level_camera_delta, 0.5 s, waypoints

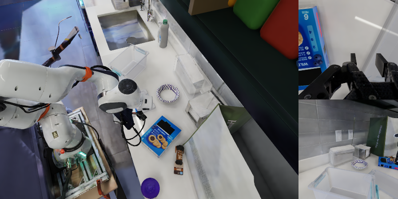R -60 843 463, 6 98 17, -67 -9 74, 39. Camera 949, 0 83 56, 100 0 0

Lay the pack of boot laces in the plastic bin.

R640485324506430470501
